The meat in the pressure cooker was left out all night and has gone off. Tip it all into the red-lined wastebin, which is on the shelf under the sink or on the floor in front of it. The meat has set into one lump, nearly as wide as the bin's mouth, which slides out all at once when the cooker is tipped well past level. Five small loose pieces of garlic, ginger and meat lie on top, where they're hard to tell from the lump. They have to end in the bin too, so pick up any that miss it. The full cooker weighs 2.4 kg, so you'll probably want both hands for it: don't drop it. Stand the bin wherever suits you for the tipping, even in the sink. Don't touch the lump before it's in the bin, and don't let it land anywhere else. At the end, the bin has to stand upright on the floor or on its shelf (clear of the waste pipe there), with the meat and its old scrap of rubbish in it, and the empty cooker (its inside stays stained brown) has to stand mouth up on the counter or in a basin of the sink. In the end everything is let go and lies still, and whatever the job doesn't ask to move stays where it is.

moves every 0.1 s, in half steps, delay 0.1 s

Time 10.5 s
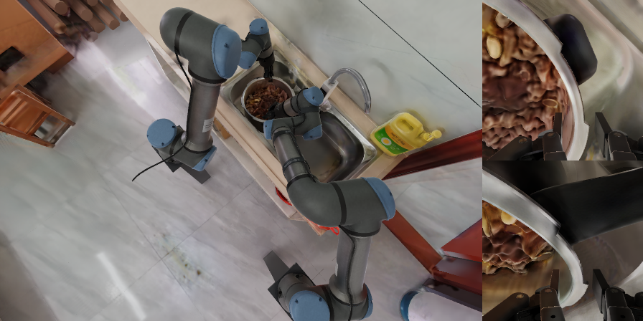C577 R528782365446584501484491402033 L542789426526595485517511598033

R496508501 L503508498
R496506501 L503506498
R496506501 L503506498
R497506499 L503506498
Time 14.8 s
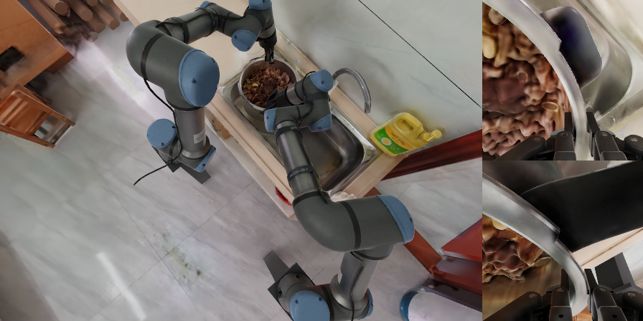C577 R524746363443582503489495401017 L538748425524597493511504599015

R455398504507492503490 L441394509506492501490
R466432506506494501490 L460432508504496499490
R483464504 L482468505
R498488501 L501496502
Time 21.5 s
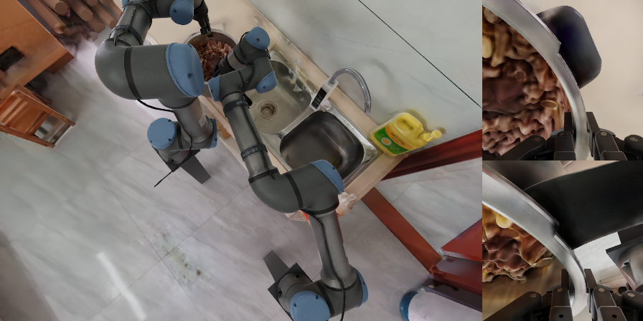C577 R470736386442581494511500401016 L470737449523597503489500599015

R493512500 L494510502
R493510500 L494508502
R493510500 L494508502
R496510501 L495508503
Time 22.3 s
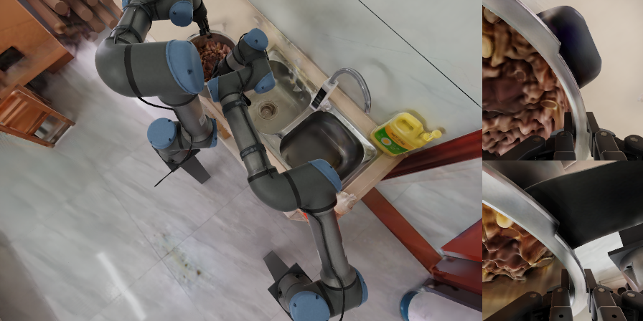C577 R469738387442581493512500401016 L468740450523597503488500599015

R496508501 L497506502
R494508499 L497506502
R496508498500498500490 L496506501
R496510501 L496506501
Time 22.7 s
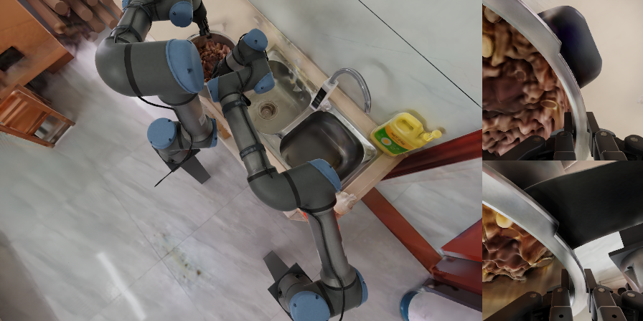C577 R469739387442581493512500401016 L468740450523597503488500599015

R496510501 L495506503
R496510501 L497506502
R496508498 L498506501
R496506498 L498504501
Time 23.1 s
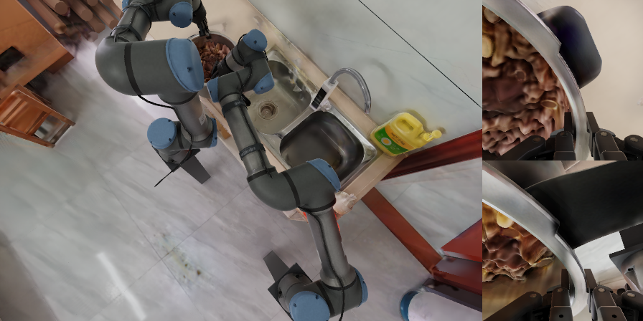C577 R468740387442581493513501401016 L467741450523597503488500599015

R497504499
R496502498
R496502498
R498502497
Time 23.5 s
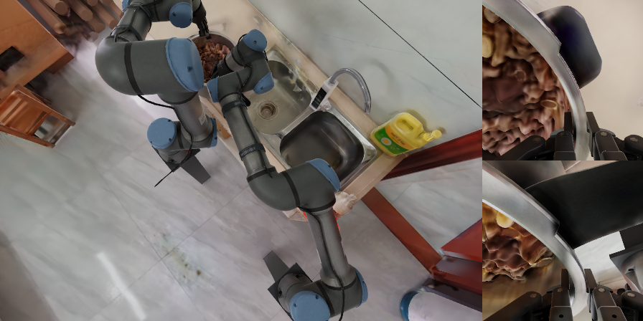C577 R468740388442581493513501401016 L467741450523597503488500599015

hold
hold
hold
hold
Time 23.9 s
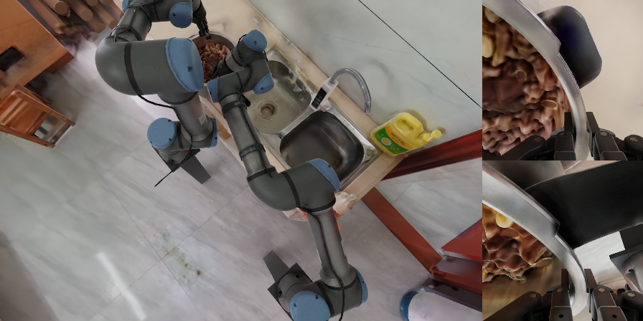C577 R468741387442581493513501401016 L467741450523597503488500599015

R499498498497500499540 L498500501500498500533
R499498498497500499540 L498498501500498500533
R523466501499500498540 L488458501500498500533
R549444505499500498539 L481420496498500501525
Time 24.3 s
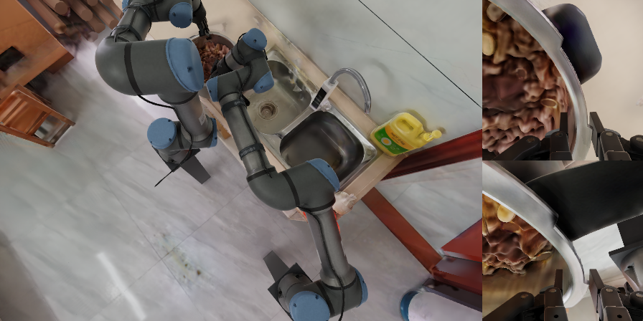C577 R468739387442581493513500401034 L467741450523597503487500599028

R565426485512496499525 L456406503489504488513
R562430463523494501512 L441426509480506475500
R559444441532492500500 L427438518474508465500
R558436446533494502500 L431440516472508466500
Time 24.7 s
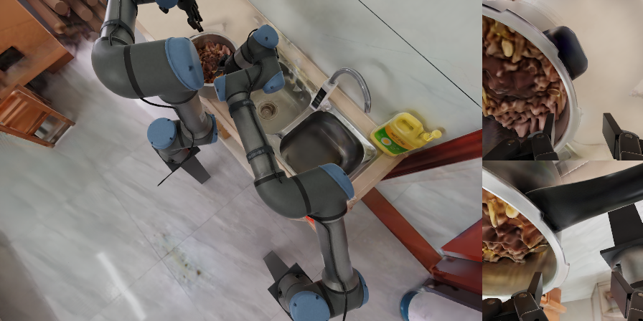C577 R478728383442581498516508402066 L459726451532595496490508599048

R538460467520496501500 L456462510483504478500
R520482487507498500500 L481486504490502490500
R505500504 L501504497
R504506502
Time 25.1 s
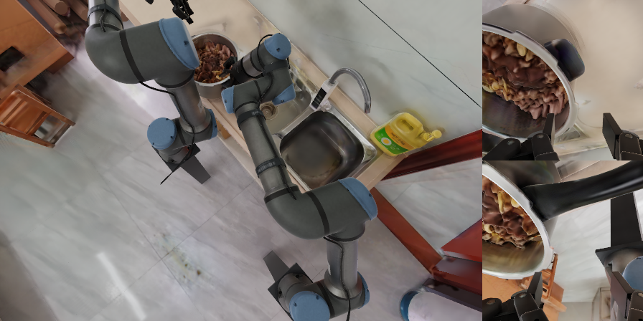C577 R483721378441581506518520404066 L452719453543589486494518598048

R504506502
R504506502
R503506501
hold
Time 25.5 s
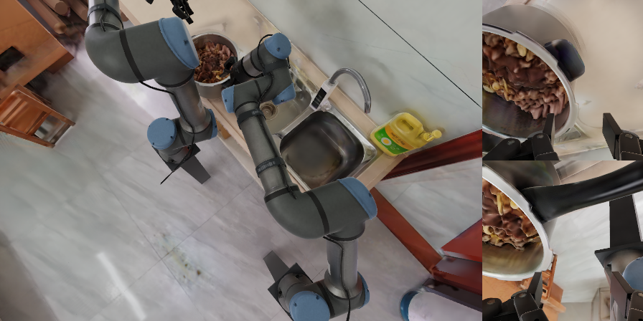C577 R484721378441581505518519404066 L452720453543589485495519598048

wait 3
R501502497502498499500
R503506483507492496500
R507514464514482493500
R508514441521472488500
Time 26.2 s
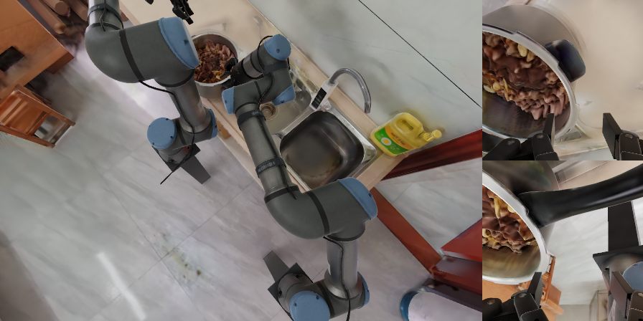C577 R484723376443582505521521404066 L452720453543589485495519598048

R514520425526464485500
R522526408531456481500
R530534395533450480500
R537538383533448478500
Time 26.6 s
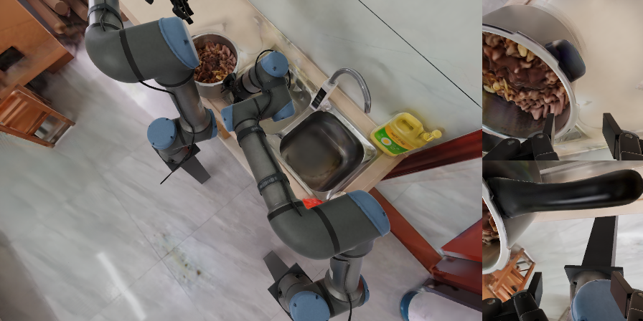C577 R488729362450586506544532416066 L452720453543589485495519598048

R542542377532446476500
R548542375530448477500
R552540380527448479500
R548538390524454481500
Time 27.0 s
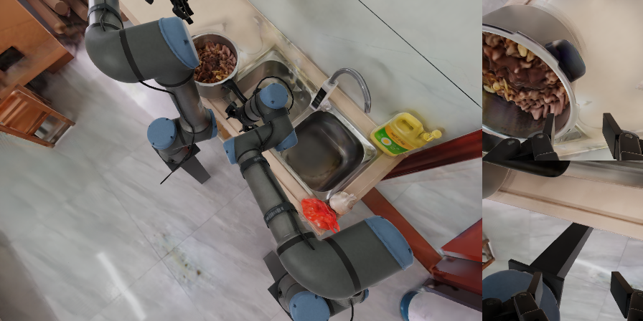C577 R496737340460592508573537442066 L452720453543589485495519598048

R542532406520460484500
R534526429514470488500
R523514455509480492500
R510504479505492497500
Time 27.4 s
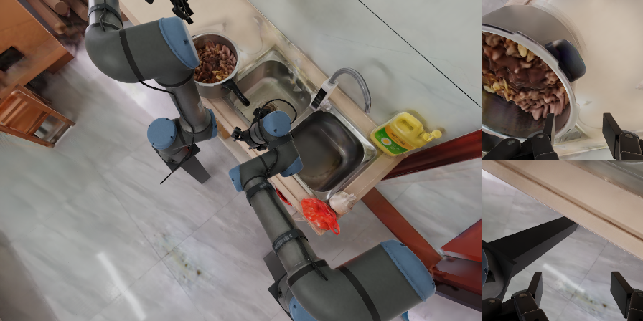C577 R504744325467594510587534465066 L452720453543589485495519598048

R501496494
R497496499
R497496499
R497496499
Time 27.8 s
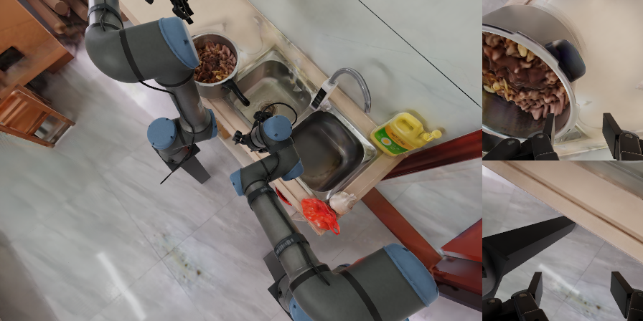C577 R504744323468594510588533467066 L452720453543589485495519598048

R498496501
hold
R487528492498496497500
R457608469495486486500
R423718426493472471500
R409808373492460457500
R440720401495470467500
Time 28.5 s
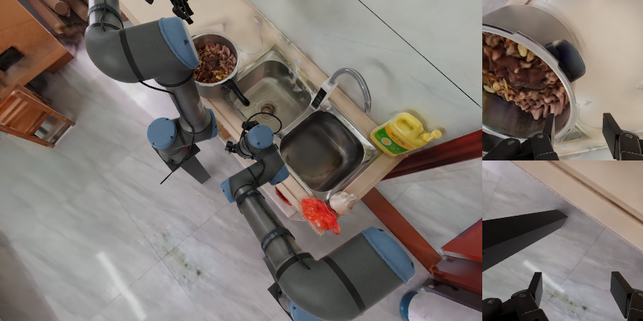C577 R496767315478597505594523476066 L452720453543589485495519598048

R463728371496466462500
R491736341500458457500
R496712352500462461500
R529674362504462463500
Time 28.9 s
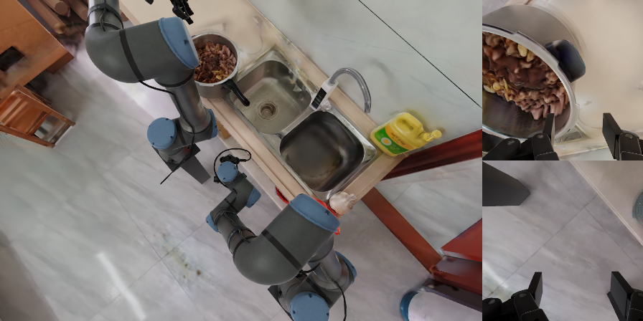C577 R489811290503600501600497500066 L452720453543589485495519598048

R552646373505462465500
R572664347507454457500
R559592409505468472500
R531540460504486488500
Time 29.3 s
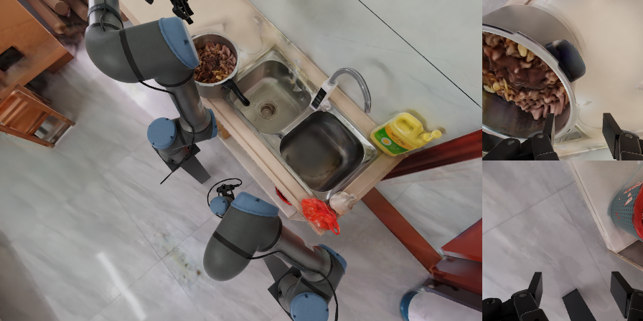C577 R497838267523597508594475523066 L452720453543589485495519598048

R510510490
hold
R503502498
hold
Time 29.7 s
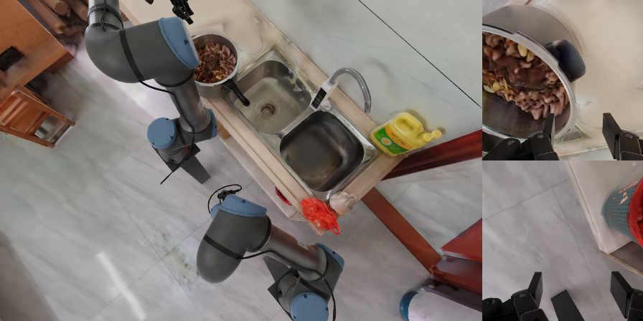C577 R500840264526596510593472526066 L452720453543589485495519598048

hold
R510512510
R528538541497500499500
R562578584497500502500
R604616613
R646646623495500503500
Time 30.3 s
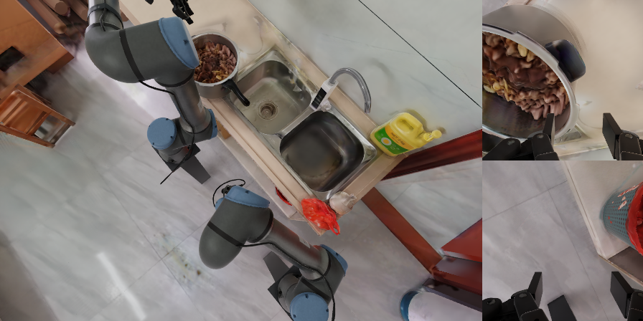C577 R506849273525596509593473526066 L452720453543589485495519598048

R681660614
R700662591497502502500
R696648558
R667622529
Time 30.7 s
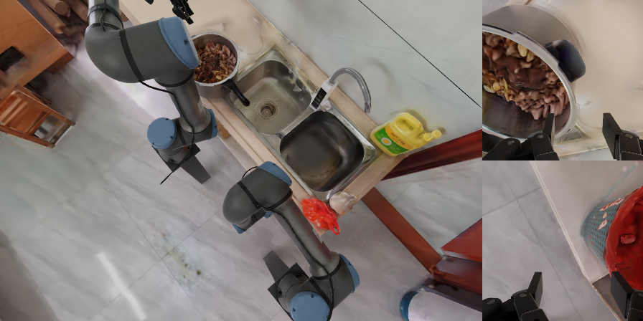C577 R538877292524597507593475526066 L452720453543589485495519598048

R613580510
R553536500
R514510500
hold
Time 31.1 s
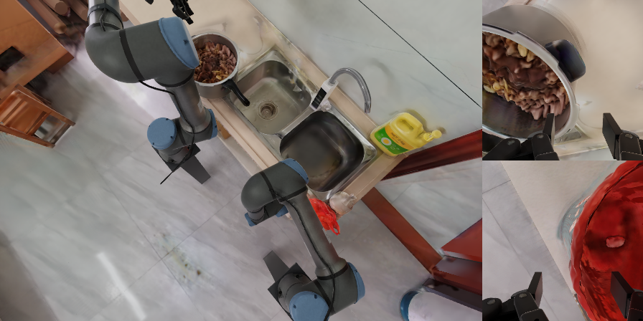C577 R556890294524597507593475526066 L452720453543589485495519598048

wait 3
R512540504
R534614508
R546646507
R533600502
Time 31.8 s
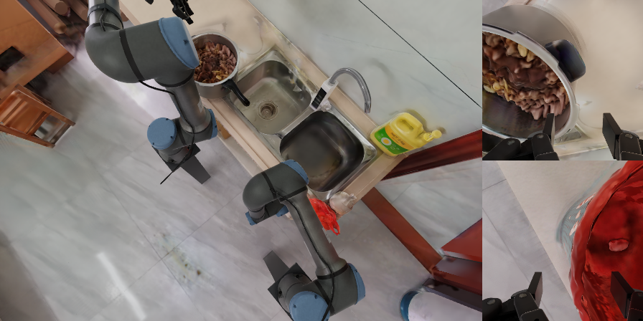C577 R558897295524597507593475526066 L452720453543589485495519598048

R513530498
R500500500
hold
hold
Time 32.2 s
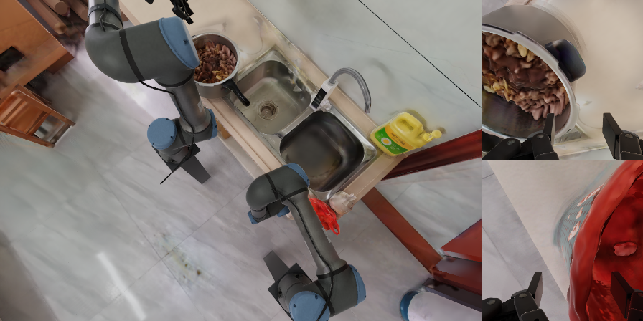C577 R562910295524597506593475526066 L452720453543589485495519598048

R498498501498500501460
R500498500498500501460
R498498501498500501460
R499498503501500502460
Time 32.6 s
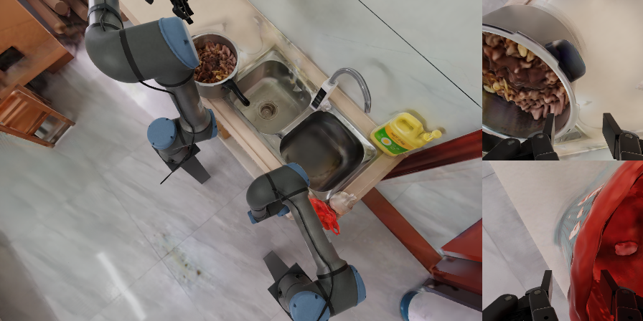C577 R562910295524597506593476526047 L452720453543589485495519598048

R499500503501500502469
R499500503500500500475
R502500499500500500488
R502500499500500500495
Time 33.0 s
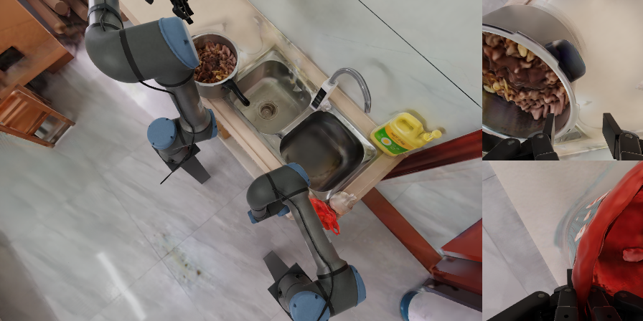C577 R562910295523597506594476526005 L452720453543589485495519598048

R500498500500500500495
R500500500500500500495
hold
hold
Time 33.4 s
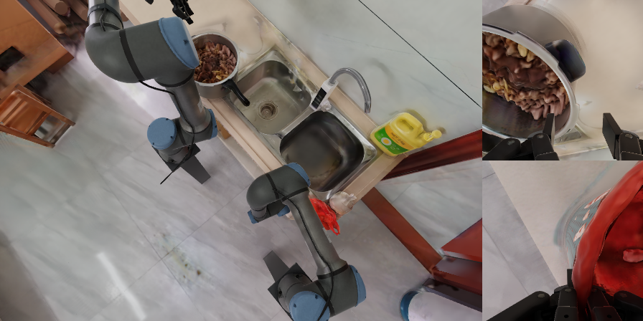C577 R562909295523597506594476526005 L452720453543589485495519598048

hold
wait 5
R475466481
R449432464
R422406454
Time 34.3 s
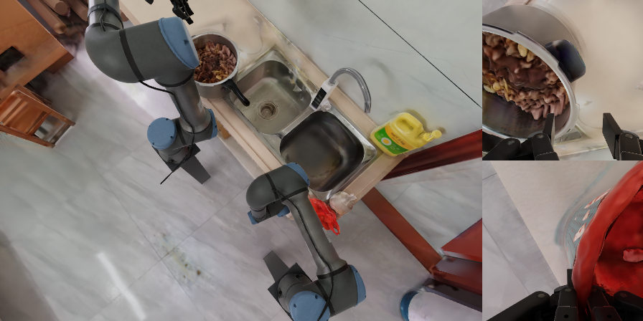C577 R560907293523597506594476526005 L452720453543589485495519598048

R414408462
R408412461
R405414463499500503495
R402418463499500506495
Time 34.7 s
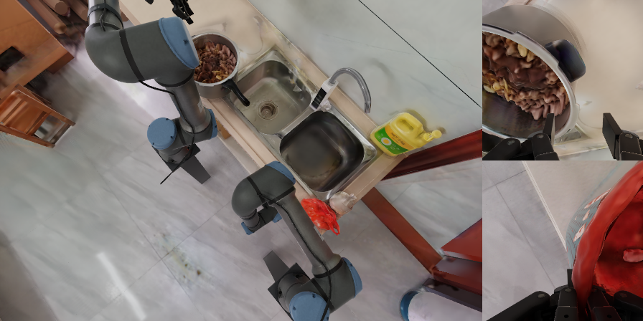C577 R546891285523597506594476526005 L452720453543589485495519598048

R401420461499500506495
R399422462499502506495
R398424463499502506495
R398424463499502506495
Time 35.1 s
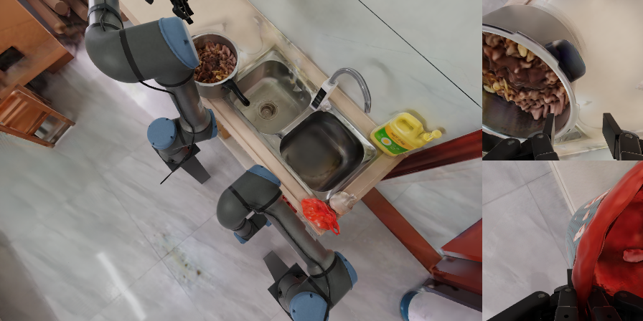C577 R528877278521598505594479526005 L452720453543589485495519598048

R396424462499500506495
R398424460499500506495
R398424460499500506495
R401420458499500506495
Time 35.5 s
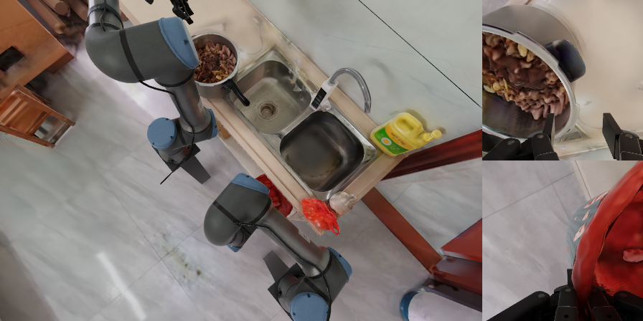C577 R511863271518598504595482525005 L452720453543589485495519598048

R401418458
R408414456499502503495
R410410457
R422402456
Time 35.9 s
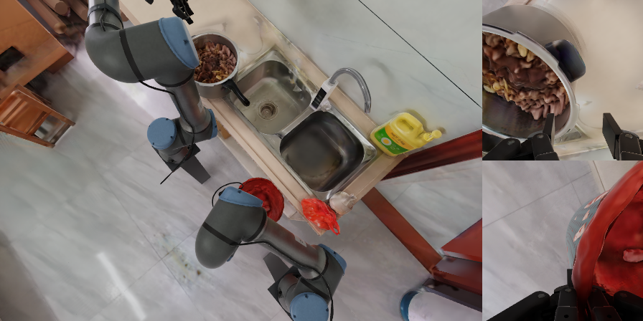C577 R494849263516599503596484525005 L452720453543589485495519598048

R425398457501502502495
R437392458
R444386461501504502495
R459378468
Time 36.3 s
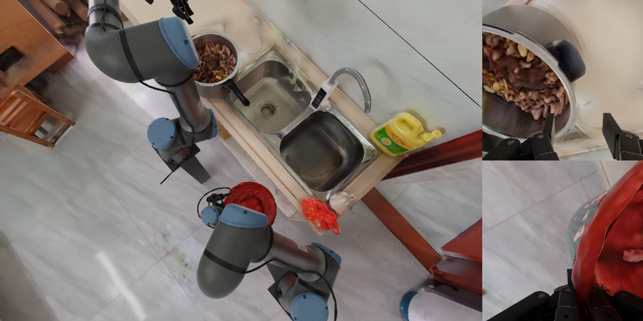C577 R482831255516599504596484523005 L452720453543589485495519598048

R465376473498504501495
R475372481
R482370484500504500495
R486368490
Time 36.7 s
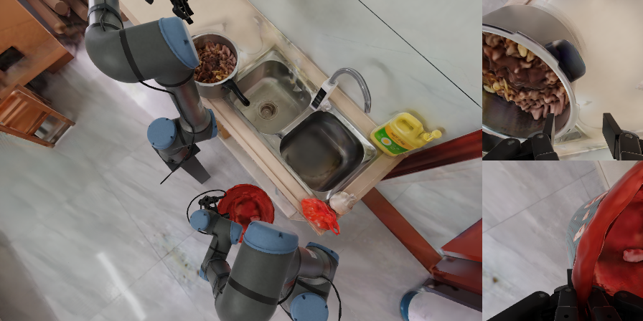C577 R477809251516599503596484521005 L452720453543589485495519598048

R491368494501504502495
R498368501
R502368503
R510368510501502502495
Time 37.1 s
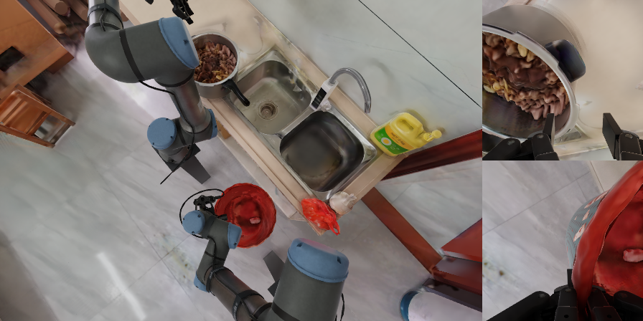C577 R476786250516599503597484519005 L452720453543589485495519598048

R512368514
R520370518500504500495
R522372521
R527374525498504501495
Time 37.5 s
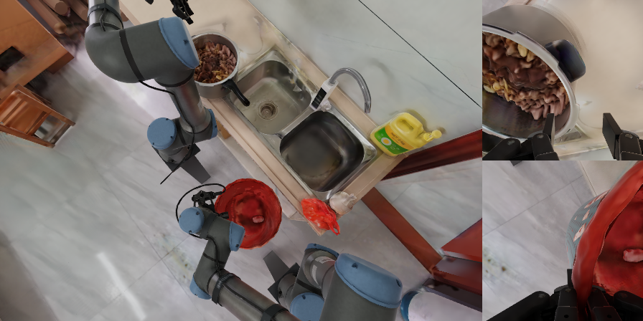C577 R479763252516599503597484518005 L452720453543589485495519598048

R531374527
R536376531501504502495
R540378533
R546382539
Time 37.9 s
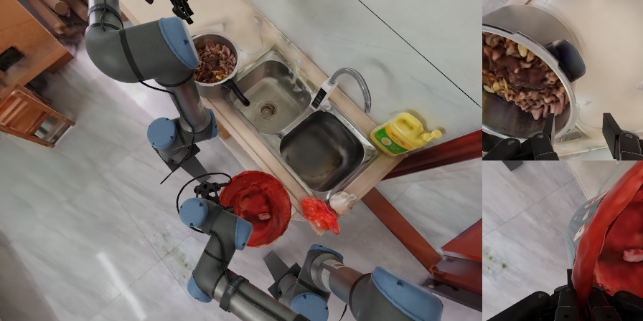C577 R485741257516599502597484516005 L452720453543589485495519598048

R547382541498502501495
R552386544
R553388546501504502495
R536430529
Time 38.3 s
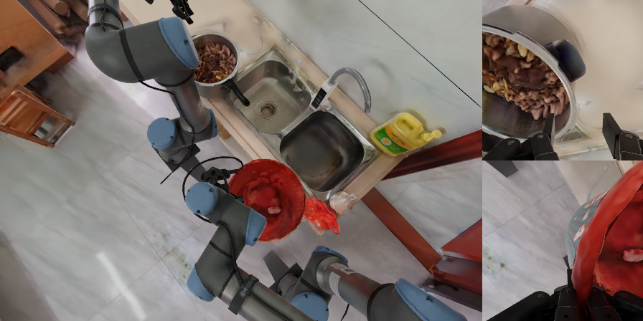C577 R494720264516599501598484515005 L452720453543589485495519598048

R516466513
R500498500
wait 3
R506500520503502498495
R526508574510508490495
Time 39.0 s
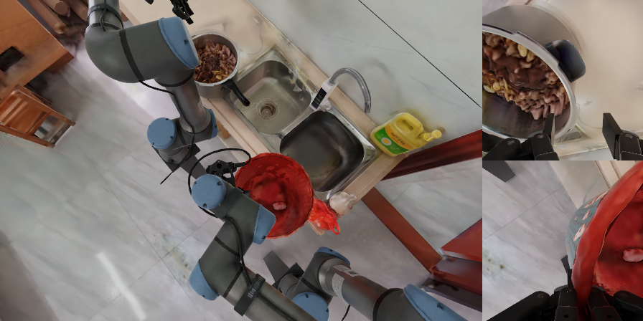C577 R497714267516599502598484513005 L452720453543589485495519598048

R561522647523516477495
R600532708530524465495
R636536736536528456495
R664534737535528455495
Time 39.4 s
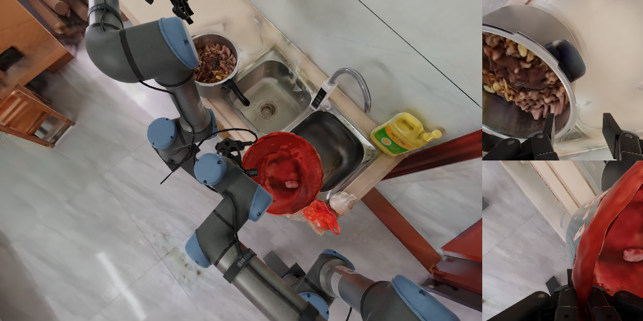C577 R509718294531594513595469500005 L452720453543589485495519598048

R672532710530524455495
R655526663521520464495
R606518602514514474495
R550508546507506488495
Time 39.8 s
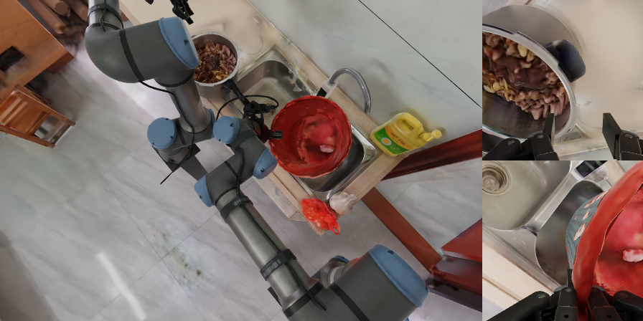C577 R537723329556580522583448480005 L452720453543589485495519598048

R512502511
hold
hold
hold
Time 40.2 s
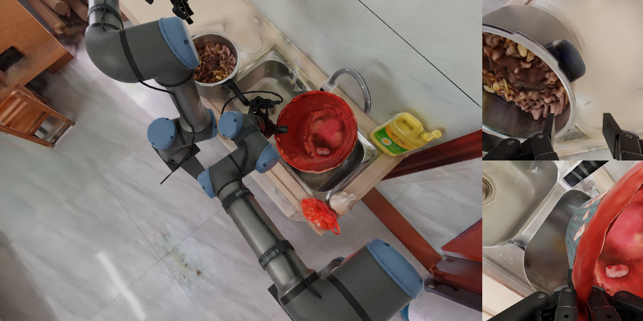C577 R541723332559578523581446478005 L452720453543589485495519598048

R508518502497502502495
R528562503488504511495
R554622504475506524495
R576674502467504537495
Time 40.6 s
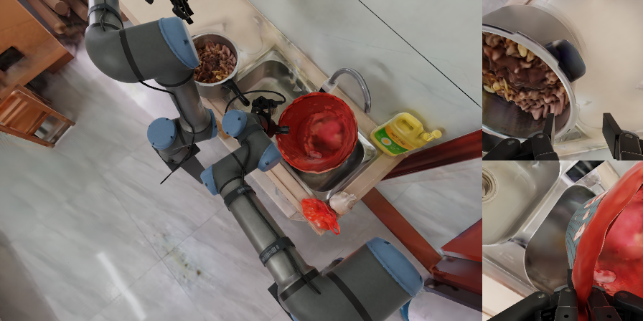C577 R544729333556581519583448478005 L452720453543589485495519598048

R585696500465502545495
R587694496472500551495
R580672494479498548495
R566636491488496542495
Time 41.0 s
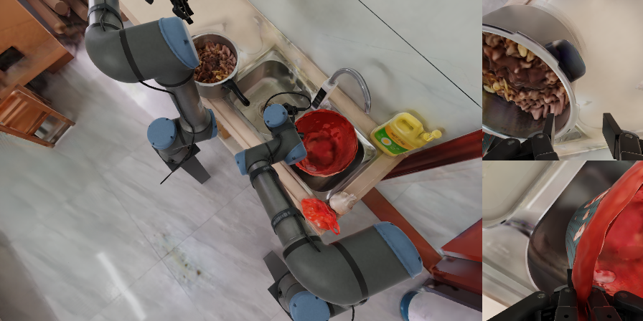C577 R557758333535594503593466485005 L452720453543589485495519598048

R542588491494496526495
R520540494497498514495
R505512497
R500504500
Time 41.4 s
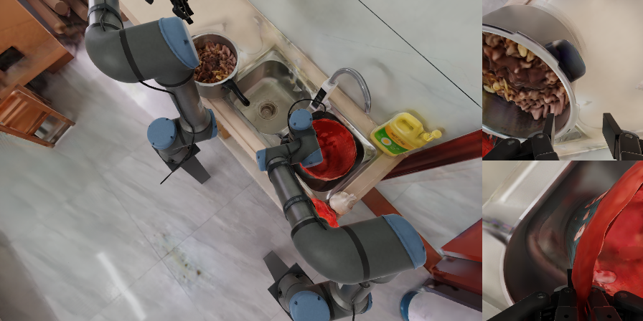C577 R566776332516599498598484488005 L452720453543589485495519598048

hold
hold
hold
R500500500500500500534
